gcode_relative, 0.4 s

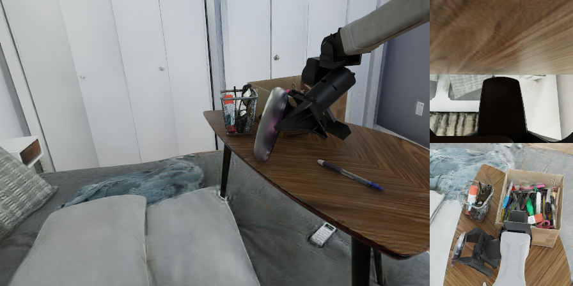R 472 186 96, 0 82 -57, -100 -2 -2, 62. Camera -58 474 304, 88 -26 -39, -31 -95 -6

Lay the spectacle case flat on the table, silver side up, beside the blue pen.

G91 G1 X-0.2 Y-0.1 Z-0.2 A-0.1 B0.2 C-0.1 S51.2
